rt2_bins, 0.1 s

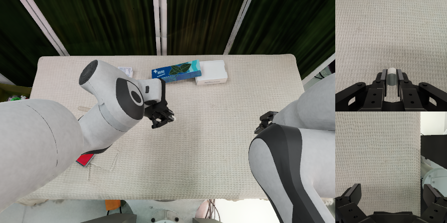R 313 -245 275, -4 4 -100, -100 2 4, 85. L 436 4 155, 1 -57 -82, -100 -6 3, 13. Camera 172 -2 859, 37 2 -93, 6 -100 1

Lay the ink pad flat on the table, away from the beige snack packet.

0 128 134 126 129 129 127 0 129 136 128 125 128 129 247
